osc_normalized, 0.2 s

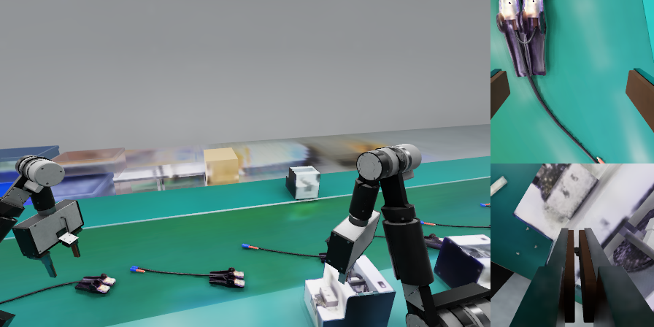R 551 -226 180, 8 3 -100, 68 -73 3, 3. L 648 524 146, 0 0 -100, -99 17 0, 70. Base. Camera 117 -1 626, 94 1 -34, 0 -100 -2

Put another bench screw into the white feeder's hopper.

[0.004, -0.072, 0.004, 0.012, 0.000, -0.178, 1.00, 0.000, 0.000, 0.000, 0.000, 0.000, 0.000, -0.87, 0.000, 0.000, 0.000]
